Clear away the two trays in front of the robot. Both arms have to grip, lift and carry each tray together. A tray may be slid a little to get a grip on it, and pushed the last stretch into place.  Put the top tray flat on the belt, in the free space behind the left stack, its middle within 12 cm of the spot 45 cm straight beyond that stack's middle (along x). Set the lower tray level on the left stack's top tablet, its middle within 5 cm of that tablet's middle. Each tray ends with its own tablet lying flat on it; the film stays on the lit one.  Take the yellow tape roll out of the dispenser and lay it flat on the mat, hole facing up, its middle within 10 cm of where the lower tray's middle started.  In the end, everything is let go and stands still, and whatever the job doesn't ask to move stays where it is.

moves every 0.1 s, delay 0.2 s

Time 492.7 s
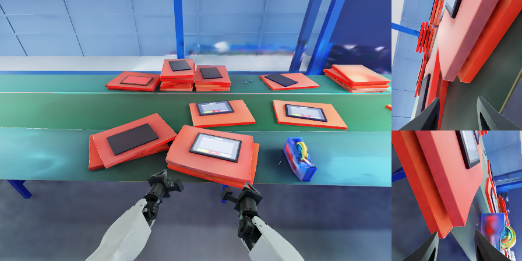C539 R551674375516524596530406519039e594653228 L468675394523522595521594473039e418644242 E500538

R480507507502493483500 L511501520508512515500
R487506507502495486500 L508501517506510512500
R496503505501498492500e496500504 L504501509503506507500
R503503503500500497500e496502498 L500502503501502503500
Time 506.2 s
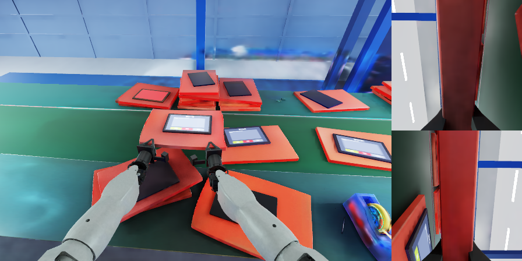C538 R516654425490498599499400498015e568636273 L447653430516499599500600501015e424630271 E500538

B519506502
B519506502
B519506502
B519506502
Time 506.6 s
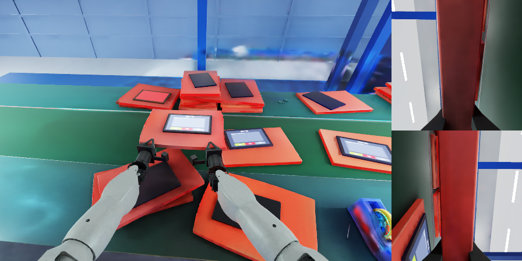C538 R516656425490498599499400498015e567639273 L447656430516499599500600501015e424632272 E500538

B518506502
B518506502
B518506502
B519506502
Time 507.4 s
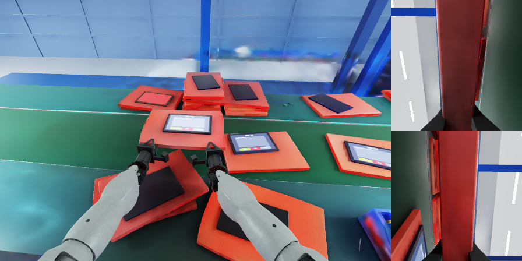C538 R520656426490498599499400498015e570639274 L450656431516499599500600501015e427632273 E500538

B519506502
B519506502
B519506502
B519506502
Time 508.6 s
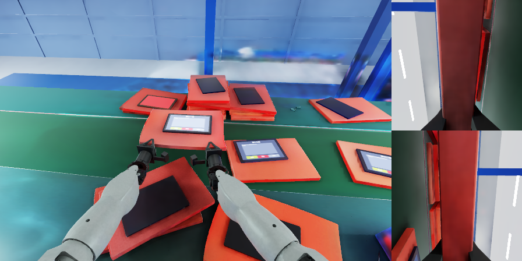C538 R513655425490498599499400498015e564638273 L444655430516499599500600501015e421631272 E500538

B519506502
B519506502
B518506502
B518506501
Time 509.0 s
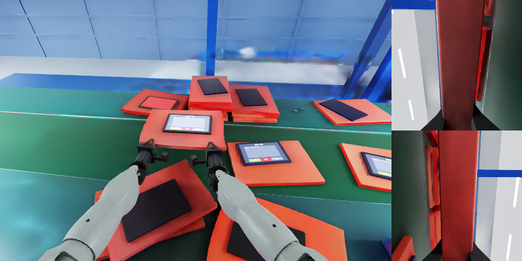C538 R516655425489498599499400498015e567638274 L446655431516499599500600501015e424631272 E500538

B514505501
B509503501
B505502500
hold
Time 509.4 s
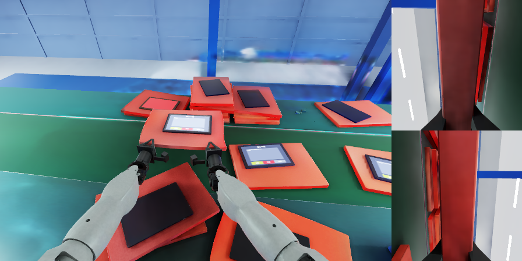C538 R518654421490498599499400498015e569636269 L448654426516499599500600501015e425630267 E500538

hold
hold
R499508503497500500490 L499509503497500500490
R498516506493500500490 L498516506494500500490
R497524507490500501490 L496524507490499501490
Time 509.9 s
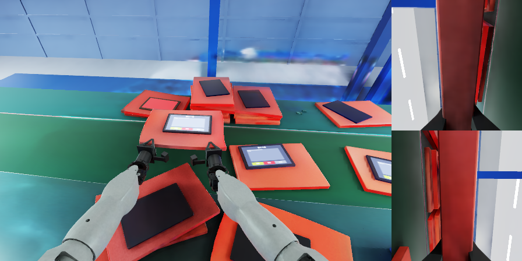C538 R518654420490499599499400499015e568636269 L448654426516499599500600501015e425629267 E500538

R497525507490500501490 L496524506490499501490
R497523504491500501490 L498521504491500501490
R498520502491500501490 L499519503491500501490
R499516500493500501490 L500514502493500501490
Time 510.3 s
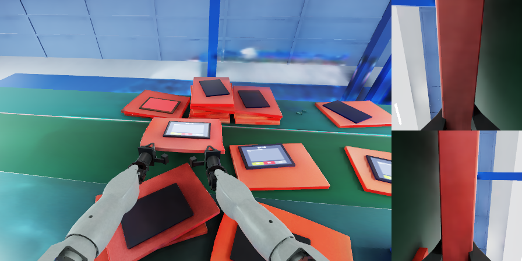C538 R517663422489511599499401511015e566635271 L447663428515512598499599488015e427628270 E500538

R499513500495499501490 L501512501495500500490
R499507501497499500514 L501506502497500500514
R499503502497499499512 L500502502498500501513
R499500503495500498527 L499499503496500501528
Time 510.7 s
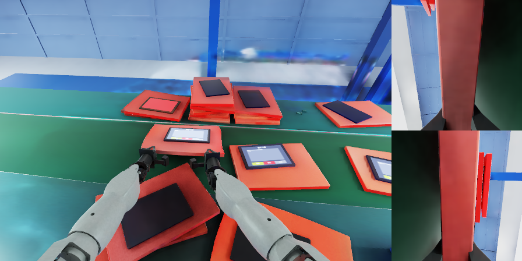C538 R517668423489519598500402519016e565634272 L447668428515521597498598480015e428628271 E500538

R499501504492500499518 L499501503493500501518
R499502504489500499522 L500504503489500501521
R500504505487500499513 L500505505487500502513
R500508505485500500515 L500508504485499502515
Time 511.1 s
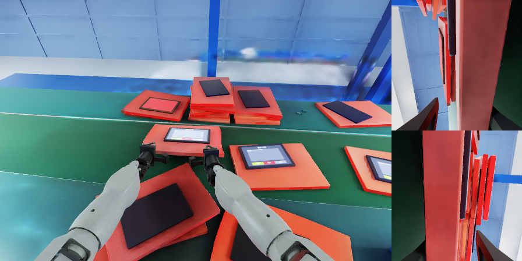C538 R515667424489526596496403526044e565632274 L447667430515526595495596474045e428626273 E500538

R501512504483501500509 L500512503484499502509
R501518502482501500507e499484518 L498519501483499502507
R502522501482501499500e497484518 L499522500483499502500
R503522500483501499500 L499523498483499501500
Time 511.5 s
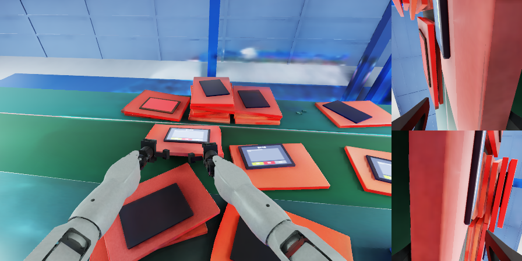C538 R515669426489544589494410543061e565628279 L447668432514545588492590456062e428622278 E500538

R503521499483501500500 L500522498484500501500
R502518495486501501500 L499519494486500501500
R501514492488501501500 L497515492489499501500
R501512488491501501500 L498513487492499500500
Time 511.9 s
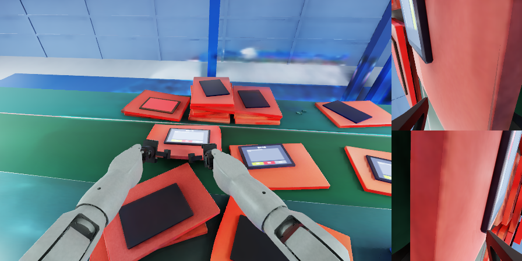C538 R515676426491562578491421561063e563622285 L448675432512562577489578439063e432618283 E500538

R502511484493501501500 L497513483493499500500
R502507482494501501500 L496509482494499500500
R501505481495501501500 L494508480494499500500
R506503485496501501500 L494505482496499500500
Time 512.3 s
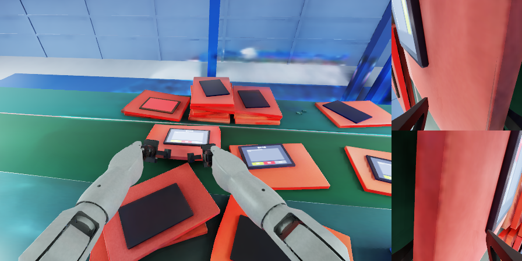C538 R514677423491568573490426567063e563622285 L448675430511567573488574434063e431617284 E500538

R505500488497501501500 L495503485497499499500
R505502493497501501500 L495506489497499499500
R503505495497501501500 L496509492496499499500
R502507496497501501500 L497511493496499500500
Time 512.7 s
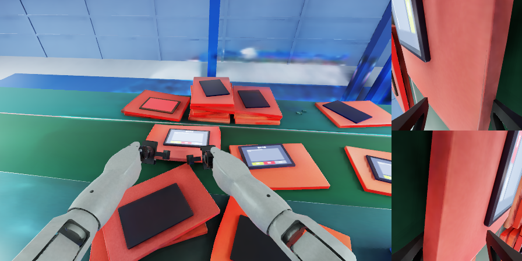C538 R514675419491569572490428568063e567625283 L447673426511568572488573433063e427619280 E500538

R502507496498501501500 L499511493497500500500
R502507496 L499511493497500499500
R502507496498501502500 L499511493497499499500
R502505497 L498509495
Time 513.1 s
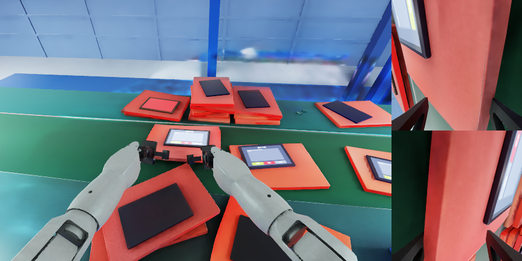C538 R514675418491570571490428569063e567625283 L447673425511569572488572432063e426619280 E500538

R502503498 L499507496
L499503498
hold
R500502499
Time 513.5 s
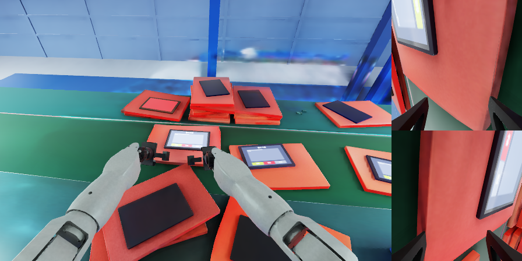C538 R514676418491570571491429570063e567625282 L447675424511570571489571431063e426620279 E500538

R500502500
R500502500
R503490496497501500490 L503489492
R506477493496501501490 L505478485
R511467490495502502479 L508469477502501500496
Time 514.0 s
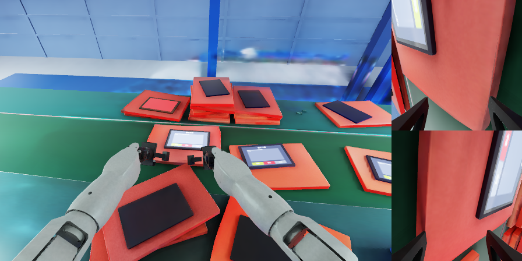C538 R515676417491571570492429570061e568625282 L447675424511571570489571430063e425620278 E500538

R517467487494503502486 L507467471
R521477482491503502483 L510475462502500500495
R522485480490503502491 L512485457
R524494477489504503489 L515495451501500500500
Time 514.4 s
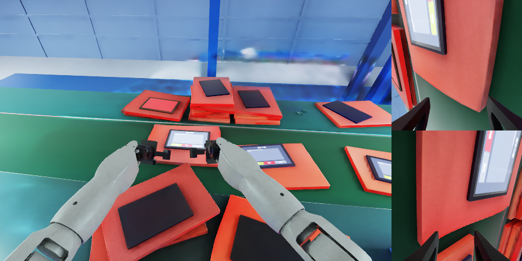C538 R518663413491576564495435576036e575625282 L450663414511569571489572432059e416622270 E500538

R525499476489504503495 L516500449502500500500
R525503474488504503492 L517502447
R525507473487504503495 L517503447502500500500
R525507473487504503492 L517503447
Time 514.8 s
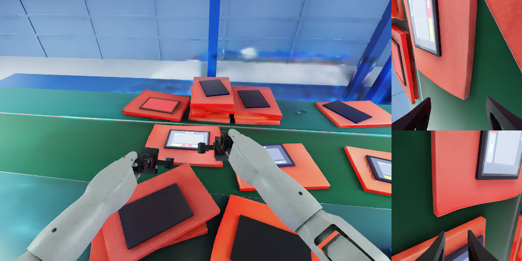C538 R527658405490584553502446584023e584625282 L456659396511567573491574433058e407626257 E500538

R525506472487504503494 L517503446502499500500
R526505472487504503492 L517502445502499500495
R526506471487504503495 L518501444502500500495
R528506471487505503495 L519501443502500500500
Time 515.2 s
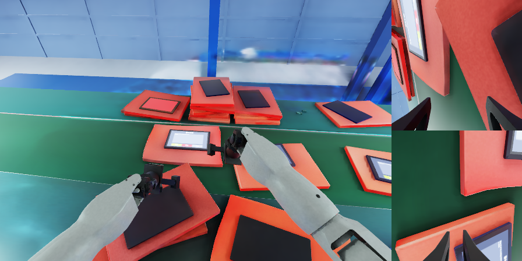C538 R537658394488592536510465593012e593625279 L464660373510566575492576435056e400629241 E500538

R528507470486505503500 L519501443503500500500
R527512471486504503493 L519502443
R526515472487504503500 L519505443501500500500
R524523473488504503500 L517504449502500500500e500506463
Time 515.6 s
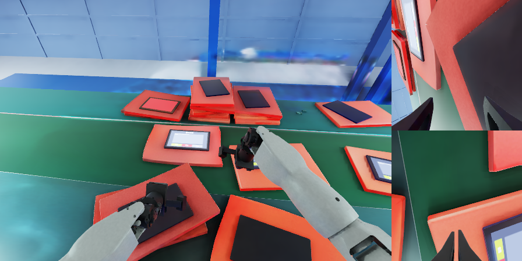C538 R548659383485597520517482597000e600626275 L471659351509563577493578438053e396630227 E500538

R522529473488504503500 L516503453e505509462
R520533473488504503500 L517506453501499499500
R520534473488504502500e517501488 L518506453501499499500
R518530477490503502500e517499491 L515504462
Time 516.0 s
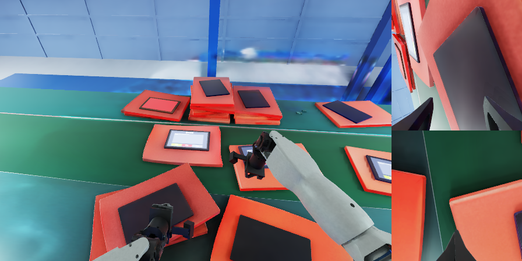C538 R555665376482598509522495597000e606627272 L476660335508561579492579440053e395631215 E500538

R520525482491502501500 L512502469502500499500e513509465
R512513491495502500500 L505500484e513509473
R504507494 L503501492e510507483
R499503496 L506503494
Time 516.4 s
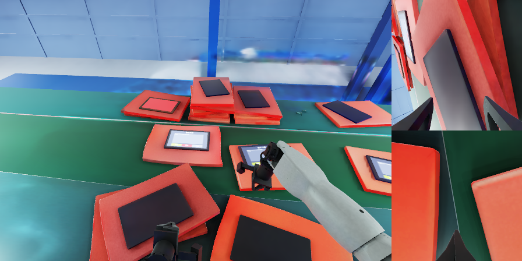C538 R562675368479598498526508596000e610627269 L480661322507559580493580441053e396632205 E500538

R499503497 L502499500
R498503497 L501497501
R499502498 L501497502
R500501498 L501498501
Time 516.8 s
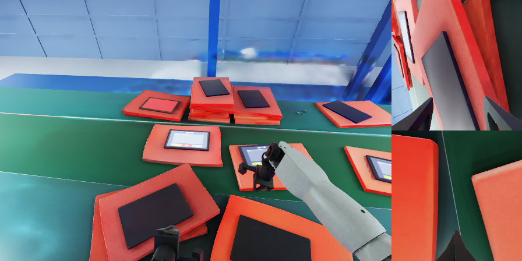C538 R563676368480598497527509596000e611627268 L482663319508560580494580441053e398634201 E500538

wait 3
R499509499
R499515498501500501500
R499522496
R496526492
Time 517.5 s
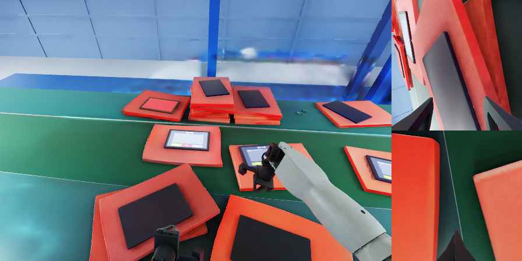C538 R563677368480598497527509596000e611627268 L482662319508560580494580441053e398634201 E500538

R493520488e503505492
R490513484e507504490
R490507481
R492505479501499500500
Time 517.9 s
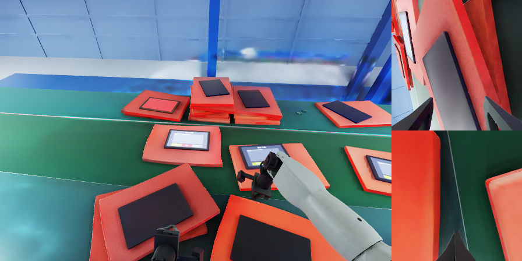C538 R559686363479598497526509596000e610630264 L482662319508559580494580441053e398634201 E500538

R492506476500498500500
R490505473499497500500
R487505467497495501500
R485506464497494501500
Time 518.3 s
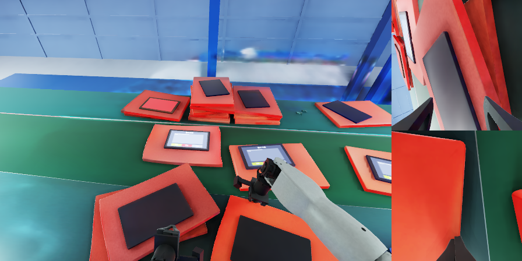C538 R557685359479598501525505597000e613632259 L482662319508559580494580441053e398634201 E500538

R485508462496493501500
R485509460495493501500
R485510458495492501500
R485511456494492501500e513500486
